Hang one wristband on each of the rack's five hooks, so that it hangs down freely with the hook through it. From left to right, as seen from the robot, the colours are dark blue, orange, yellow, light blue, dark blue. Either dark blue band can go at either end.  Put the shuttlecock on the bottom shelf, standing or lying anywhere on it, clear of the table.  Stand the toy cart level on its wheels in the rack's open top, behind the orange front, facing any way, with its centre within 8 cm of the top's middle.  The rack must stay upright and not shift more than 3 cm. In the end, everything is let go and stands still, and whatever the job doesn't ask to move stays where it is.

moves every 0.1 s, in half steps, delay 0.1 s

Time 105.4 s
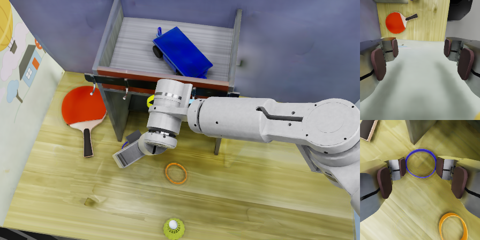C563 R462768363476591534584502554075e556625309 L393644358502600500484500401102e336569311

hold
hold
hold
hold
hold
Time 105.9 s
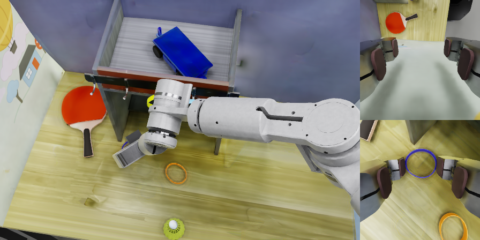C563 R462768363476591534584502554078e556625309 L393644358502600500484500401102e336569311

hold
hold
hold
R500500502500500498512
R498500502500500498509
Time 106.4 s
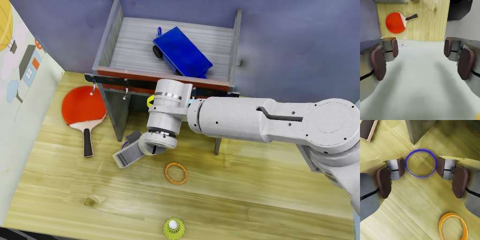C563 R462768363477591534584501554081e556625309 L393644358502600500484500401102e336569311

R498500502
hold
R500502502
R498504502
hold
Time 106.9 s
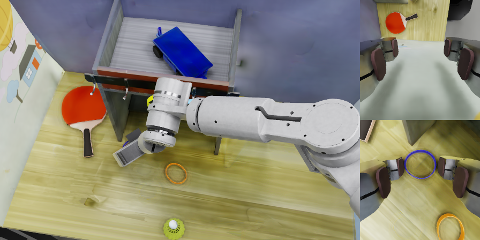C563 R462768364477591534584501554084e555625309 L393644358502600500484500401102e336569311

R500500500
R500500500
hold
hold
hold
